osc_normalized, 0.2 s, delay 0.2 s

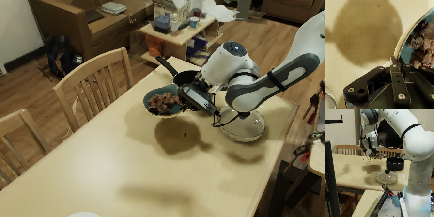R 632 368 125, 42 2 -91, 91 5 42, 7. Camera 359 1027 800, 35 -63 -69, -86 -50 2

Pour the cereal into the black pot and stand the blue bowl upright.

[0.004, 0.001, 0.005, 0.009, -0.005, 0.005, 1.00]
